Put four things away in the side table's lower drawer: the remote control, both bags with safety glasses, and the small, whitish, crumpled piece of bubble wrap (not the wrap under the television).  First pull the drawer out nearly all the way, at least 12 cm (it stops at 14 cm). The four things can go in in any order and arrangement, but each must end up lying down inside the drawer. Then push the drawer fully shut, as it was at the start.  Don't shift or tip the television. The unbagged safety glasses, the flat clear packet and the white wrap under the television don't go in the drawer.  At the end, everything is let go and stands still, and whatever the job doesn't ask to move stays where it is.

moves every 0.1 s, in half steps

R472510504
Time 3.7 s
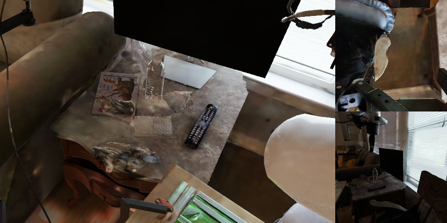C547 R608603379499599487418506557085e559494287

R444520509502498500500
R430524511
R416528513504498498500
R412528513
R408528513506498498500
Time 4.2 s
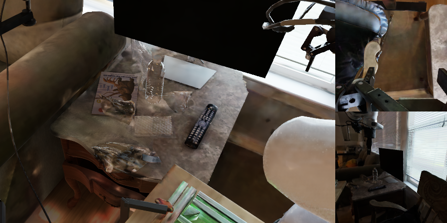C547 R595609381499599486416507555085e558494287

R430518509506498498500
R430518507506500498493
R426520507508500498493
R414524509508500498495
R430520507506500496500
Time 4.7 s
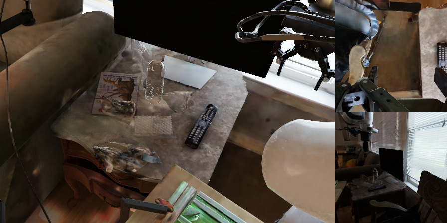C547 R581614383500599488415506553078e557494286

R428520507506500496492
R426522509508500498492
R416526511508498498492
R432524507506500498500
R428526507506500498492
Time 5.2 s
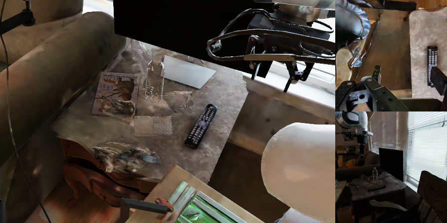C547 R567618385502600491414507551070e556495286

R424530511506500500492
R414534513506498500492
R430530511
R426532511506498500491
R424534511506500500491
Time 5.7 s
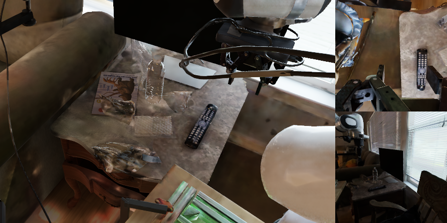C547 R554623386504600494413506548056e555494289

R412538511506498500493
R428532509
R426534509506498502492
R424534511506498502492
R416540511506498500492
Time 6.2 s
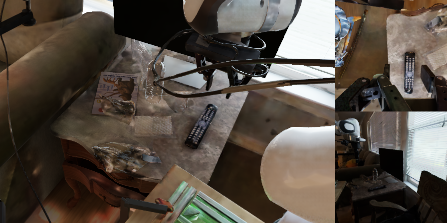C547 R540629387504600497412505547044e555494294

R430532509
R428534511506498500491
R424536515506496500491
R416540515506496500493
R428534513
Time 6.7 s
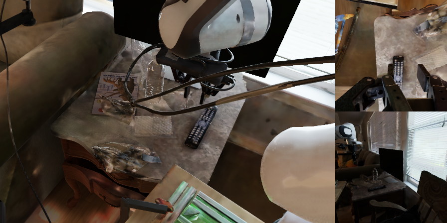C547 R527636387505600501410504544035e556495303

R426538513504498502492
R424540515504498502492
R414546515506498502493
R428540513
R424544511502500506491
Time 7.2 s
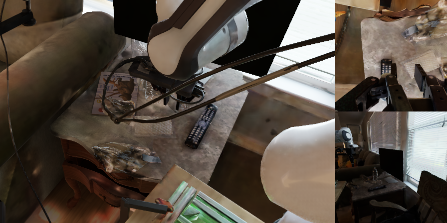C547 R515643388507600505409504542027e558497315

R420546511502500506491
R412552509502498506491
R428544509
R428550509500500506492
R428554511502502506492
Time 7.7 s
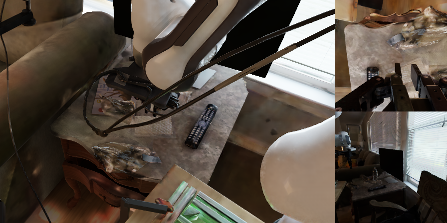C547 R502651387504600507409501540013e560502330

R420560511502502506494
R434550509
R432554507500502506492
R430558511502502508492
R424566509504502508494
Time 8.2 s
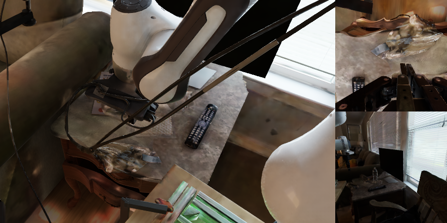C547 R490660386501600507409498541002e556509341

R438556509502502506500
R438560507502502508500
R434562509502504510500
R430570511504504510490
R442560509502504508498
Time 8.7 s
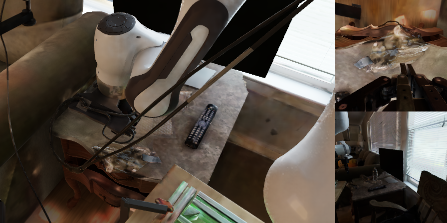C547 R480671385497600508409494542001e548518350

R440564509502506508498
R438568509502508510500
R434576511504510510500
R446564509502508508500
R446570509502510508500
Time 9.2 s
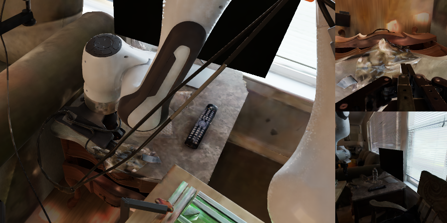C547 R470682384493599508412490546000e539528355

R444574511502512508500
R442582511504514510500
R452568511504512508500
R454574511504514506500
R454580513504518504500
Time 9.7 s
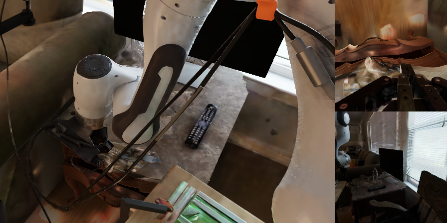C547 R463695384490599509416487553000e530539358

R452586515506522502500
R452596515508522498500
R454602517510522496500
R458596519510520494500
R464598528516516490500
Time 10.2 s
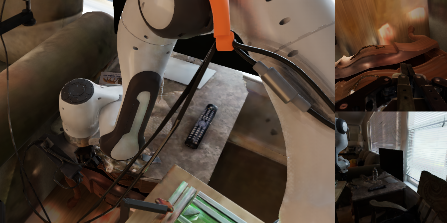C547 R456710383494599513424487563000e518553356

R471598538522512484500
R475582538522508484500
R473578542528498480500
R473574548534488476500e423588435
R473566552538478473500e425588427
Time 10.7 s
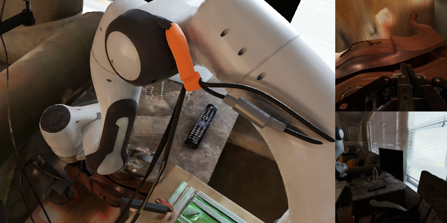C547 R454725388505596527421488561000e507567349

R469560550538472473500
R467556548536468474500
R469552550534466478500
R477540546526472482500
R485538546518480488500
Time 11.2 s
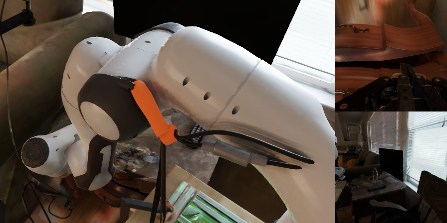C547 R450734393512589545411490544000e498579339

R491532544512486492500
R493528542510488494500e502550492
R494524536508490494500e502544492
R494522530506492494500
R492520522506494496500
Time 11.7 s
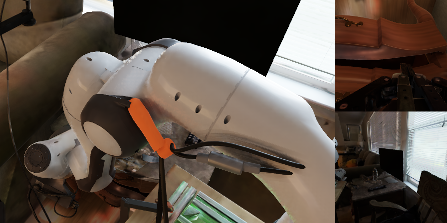C547 R449739398512586549409490540000e498587338

R492520520504494496500
R494520520504494496500
R494516518504496496500
R496510514
R496506512
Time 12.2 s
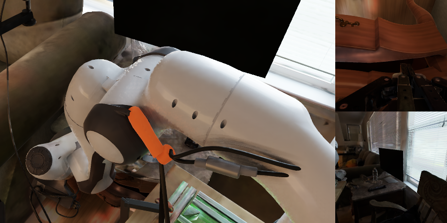C547 R449741399511586550408490538000e499590338

R498502510
R498500510
R498500510
R500500508
R500502504
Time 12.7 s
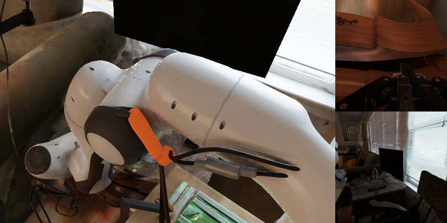C547 R449741401512585551408491537000e499591338

hold
hold
hold
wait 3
R502512508
R504526516
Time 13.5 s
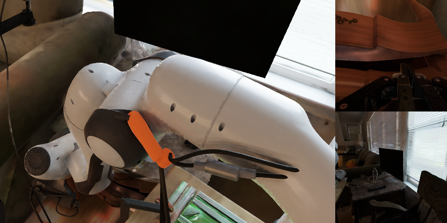C547 R449742401512585551408491537000e499593337

R506540524
R506550528
R504554526496500502500
R500552520496500504500
R490540498490500508500
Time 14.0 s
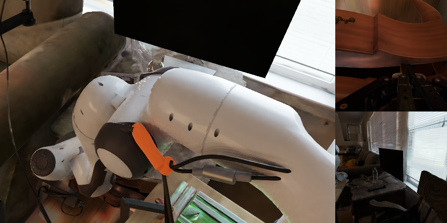C547 R451749405513585551407492537000e502601338

R480526478486500510500
R469516452478498516500
R461508437472498520500
R455508411462498527500
R453506391454498529500
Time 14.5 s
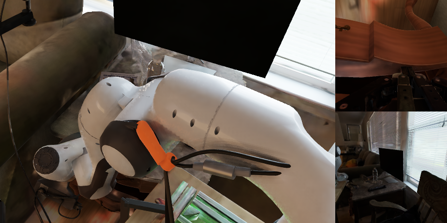C547 R446752399506590543408489537000e505603340

R465502404462500523500
R467498398460500523500
R467496390458498525500
R464494384456498525500
R464494384456498525500
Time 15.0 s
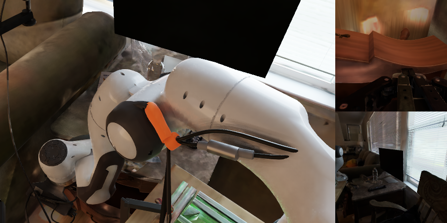C547 R441754386495597524409485539000e508602344

R467490390460500523500
R467488398464500520500
R475488420474500516500
R475488428478500514500
R475490434482500512500
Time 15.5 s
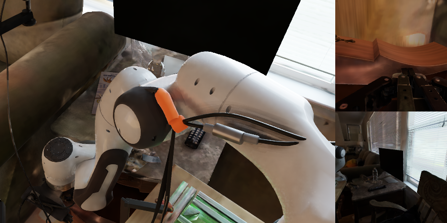C547 R437754375488599511410484541000e511602348

R477490440484500512500e498490502
R481490450486500510500e498490502
R485490460488500510500
R492486474492500508500
R496484482494500506500
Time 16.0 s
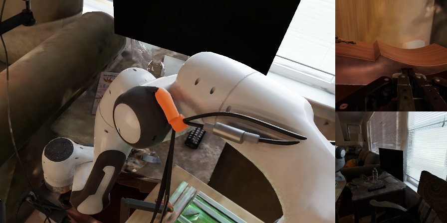C547 R436754372486599507410484542000e511602348

R498482488494500506500
R502480492496500506500
R504480498496500506500
R506478502496500506500
R506476504
R504476502e496470508
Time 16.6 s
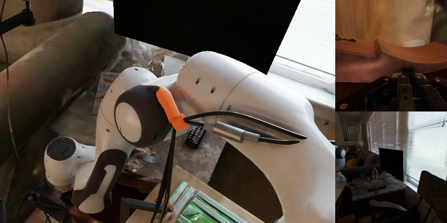C547 R437754373485599507411484542000e511602348

R502476498e494470506
R502476494
R500476492
R498476492
R500480492
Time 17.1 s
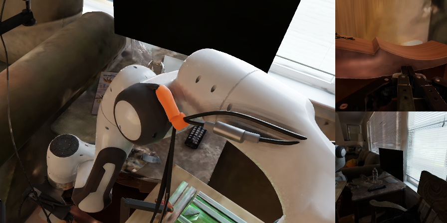C547 R436752373483598506411482542000e511600349

R504488492
R506496492
R506500494
R502504496
R500504498
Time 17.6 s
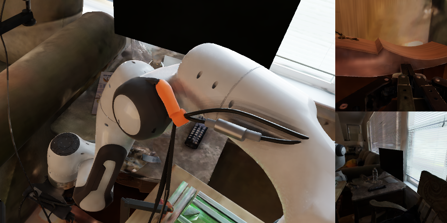C547 R437751372484598505411483541000e510597349

R496504500
R496502502
R496502502
R496502502
R496502502
R496502504
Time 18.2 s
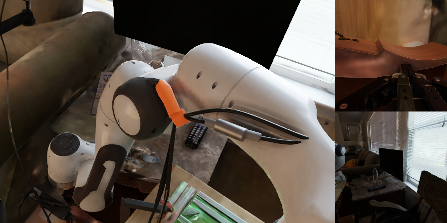C547 R437751372483598505411483542000e510597349

R496502504
R496502504
R498504502
R498504502
R500504500
R500504500
R500506500
R500504500
hold
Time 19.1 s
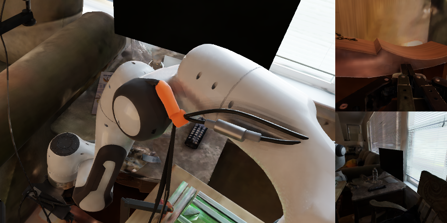C547 R437751373483598505411482542000e510598349

hold
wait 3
R520474510500502490500
R542446519498506482500
R566424519494518474500
R586404515490530470500
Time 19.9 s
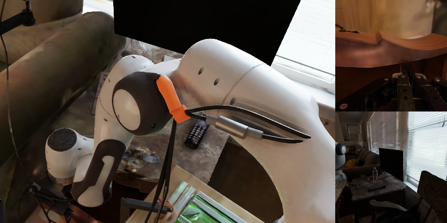C547 R440748376489599506412487546000e511593351

R602386503484530472514
R612376490478526476507
R602378483484502484514
R588382481492480490506
R570394479500460494514
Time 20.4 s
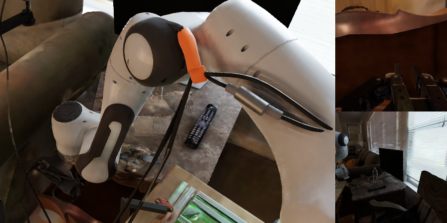C547 R452732380498600503415497552017e514574357

R552404479504450496506
R542414483506446498510
R538420489508444498505e504408486
R536426494508442498510e502416482
R532428496510442496507
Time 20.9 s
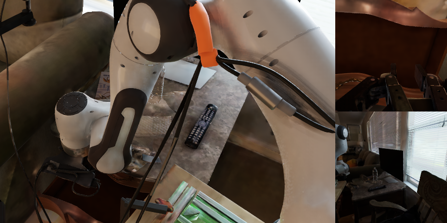C547 R456720380498600507403496523031e515561356

R530430496510442494511
R528430496510442494506
R528432496510442492510
R530432494510442490505
R532434494510442488510
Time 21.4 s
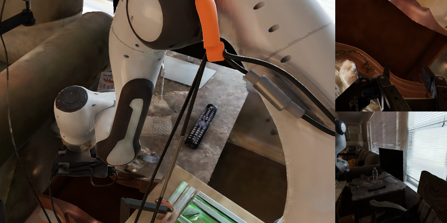C547 R458712381498599513401499489045e515553354

R534436494510444486506
R536436494510444482512
R538438493510444480508
R540438495512444478512
R542440495512446476507
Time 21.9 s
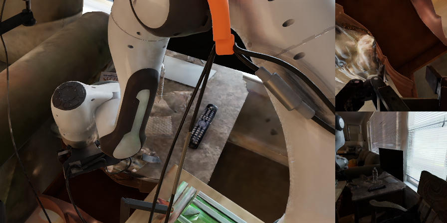C547 R460704382500598519410508458060e516546351

R544440495512446474512
R544442495512446472506
R544444493512446472510
R544444493512448472505
R544446493512448470506
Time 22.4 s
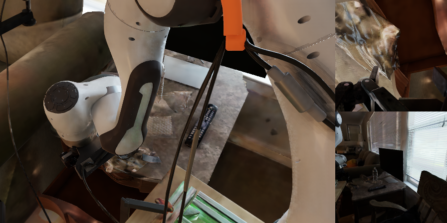C547 R463698382506596527429523434075e516539348

R546446493512448470500
R546448493512448470500
R546448493512448470500
R546452495512452470500
R544454497510454470500
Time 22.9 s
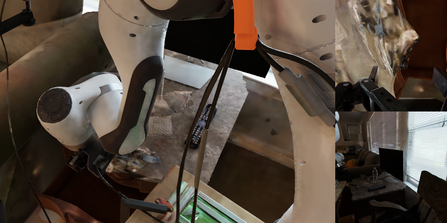C547 R467693382512593535455537418076e516534344

R538462497508466478500
R532468498506478486500
R528474498504488490500
R526478498502492492500
R524478498502492492500
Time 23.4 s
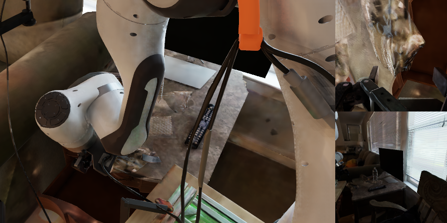C547 R469691382513591539465541415076e516532342

R522480498502494494500
R520480498502496496500
R514484498
R508490498
hold
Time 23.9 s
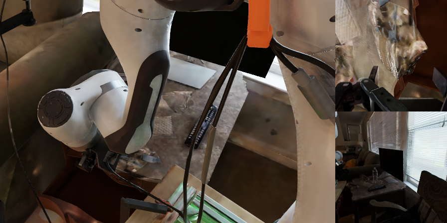C547 R472688382515591540468542415076e517530341

hold
R496506502
R496506502
R496506502
R496506502
R496506502
R496506502
R496506502
R496506502
R502532516
R506558530
R506556528
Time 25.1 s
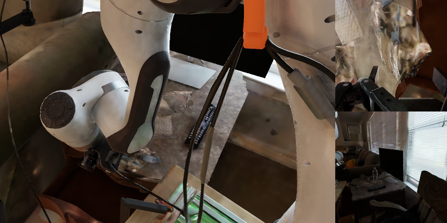C547 R473690384516590541470544415076e516532342

R504568526
R500570524
R498572524496502506500
R498574526496502506500
R496564520496502506500
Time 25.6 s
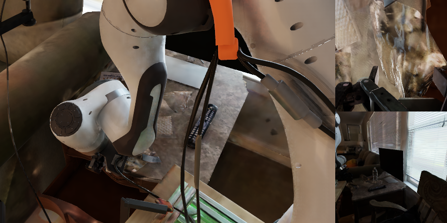C547 R476701390517589542471545416076e513541346

R494556516496502506500
R492546512496502508500
R492540510496502508500
R492528506496502508500
R492520500494504508500
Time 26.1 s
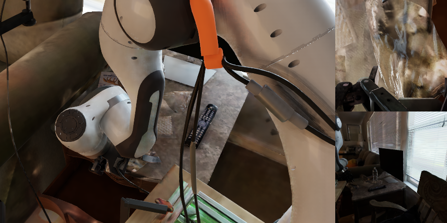C547 R476708392517589542471545416076e512547348

R492512496494504508480
R492508494494504508480
R494506494494504506483
R494506494494504506492
R496506496496504506500
